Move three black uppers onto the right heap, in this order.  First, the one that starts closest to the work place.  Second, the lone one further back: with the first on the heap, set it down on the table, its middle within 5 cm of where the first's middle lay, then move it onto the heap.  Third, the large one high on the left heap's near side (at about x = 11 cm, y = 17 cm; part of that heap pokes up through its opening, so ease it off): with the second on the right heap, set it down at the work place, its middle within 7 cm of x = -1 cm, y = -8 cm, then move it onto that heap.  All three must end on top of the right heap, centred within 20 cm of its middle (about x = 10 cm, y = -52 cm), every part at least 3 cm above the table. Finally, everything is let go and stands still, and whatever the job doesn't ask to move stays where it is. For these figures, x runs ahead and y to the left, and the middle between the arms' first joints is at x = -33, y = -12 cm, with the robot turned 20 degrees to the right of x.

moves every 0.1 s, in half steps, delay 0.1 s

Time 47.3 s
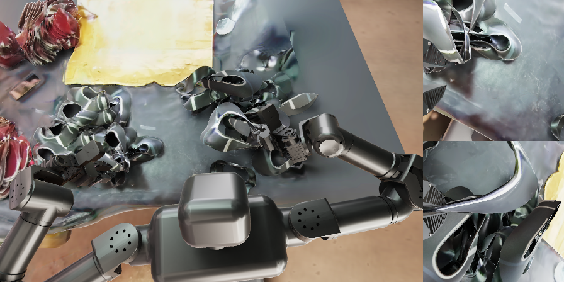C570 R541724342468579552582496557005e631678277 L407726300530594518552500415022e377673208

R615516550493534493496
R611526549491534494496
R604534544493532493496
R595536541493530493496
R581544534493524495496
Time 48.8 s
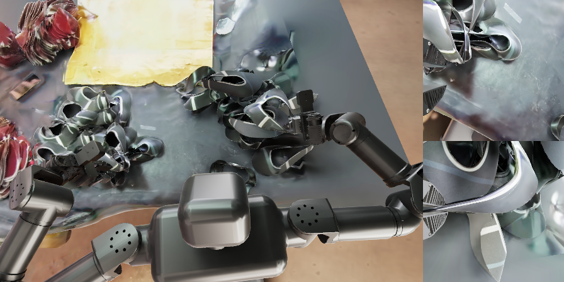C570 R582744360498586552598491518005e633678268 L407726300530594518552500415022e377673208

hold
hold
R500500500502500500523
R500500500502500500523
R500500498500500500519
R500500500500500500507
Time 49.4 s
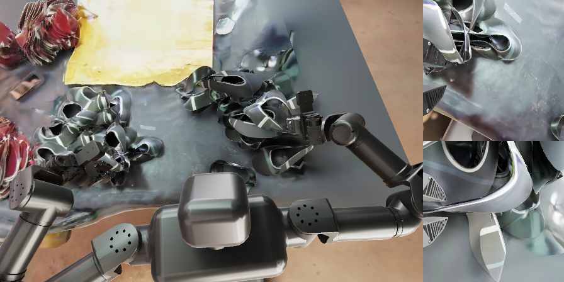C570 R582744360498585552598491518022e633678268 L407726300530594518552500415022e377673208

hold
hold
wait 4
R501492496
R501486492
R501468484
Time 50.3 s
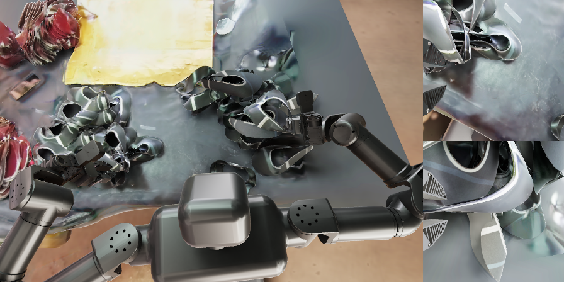C570 R582744360498585552598491518026e633678267 L407726300530594518552500415023e377673208

R500456476
R502436467502500500540
R501424459500500500540
R503422461502500500540
R502428465504500499540
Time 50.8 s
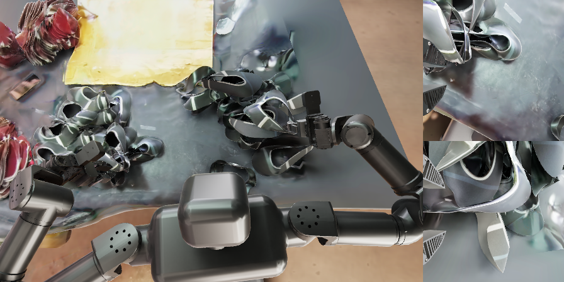C570 R582730351498586551598492518059e633675261 L407726300530594518552500415023e377673208

R502448475502500500530
R501464484502498500520
R501482492502500500508
R502490498
R498498500
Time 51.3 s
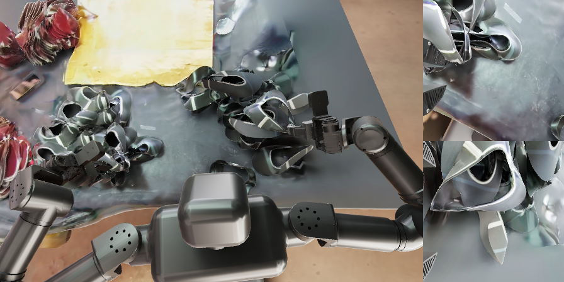C570 R582721346498585552598491518095e634674257 L407726300530594518552500415023e377673208

hold
hold
hold
hold
hold
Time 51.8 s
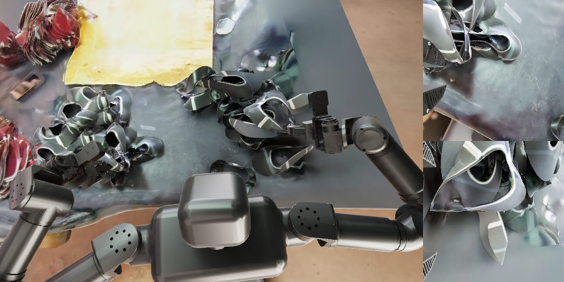C570 R582721346498585552598491518095e634674257 L407726300530594518552500415023e377673208

hold
hold
hold
hold
hold
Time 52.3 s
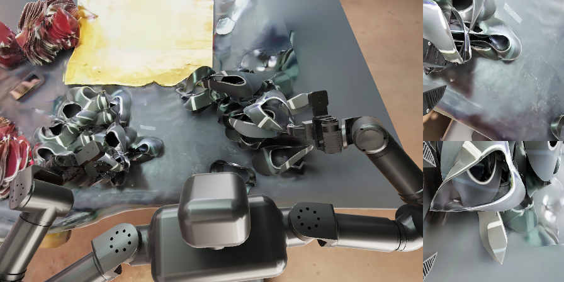C570 R582721346498585552598491518095e634674257 L407726300530594518552500415023e377673208

hold
hold
hold
hold
hold
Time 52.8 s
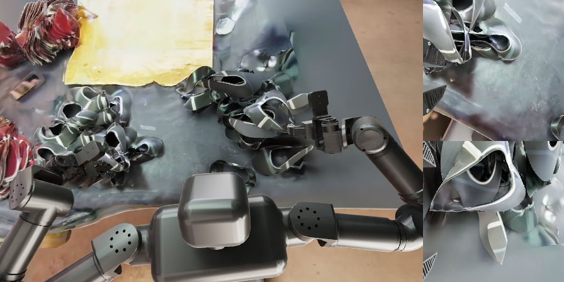C570 R582721346498585552598491518095e634674257 L407726300530594518552500415023e377673208

done
